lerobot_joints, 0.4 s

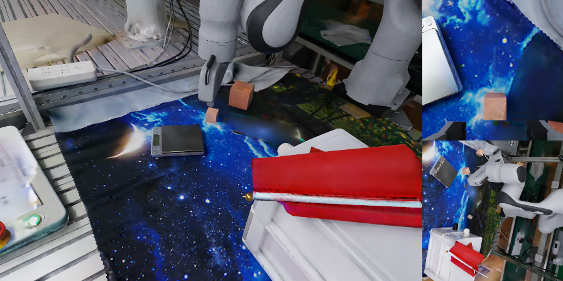R joints -10 26 -9 -133 10 158 65, 483 -172 83, 0 0 -100, -73 -69 0, 52. Camera 841 307 453, -45 -60 -66, -83 56 6
{"j1.pos": -9.5, "j2.pos": 25.5, "j3.pos": -8.7, "j4.pos": -133.3, "j5.pos": 10.1, "j6.pos": 158.2, "j7.pos": 64.9, "grip.pos": 66}

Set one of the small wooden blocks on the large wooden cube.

{"j1.pos": -10.1, "j2.pos": 29.5, "j3.pos": -7.7, "j4.pos": -132.4, "j5.pos": 11.9, "j6.pos": 161.3, "j7.pos": 64.7, "grip.pos": 67}
